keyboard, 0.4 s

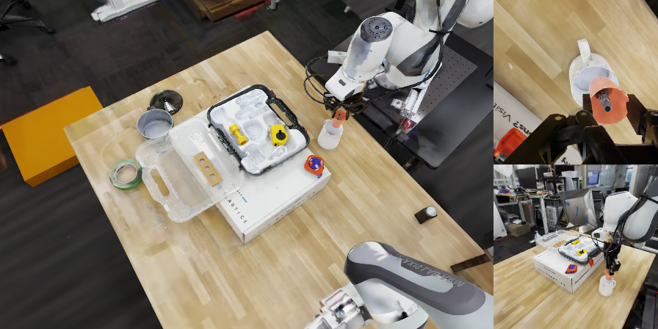R 297 876 626, 2 100 3, 99 -1 -15, 40. Camera 1027, 0 89 46, 100 0 0

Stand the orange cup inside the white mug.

> a1 x15
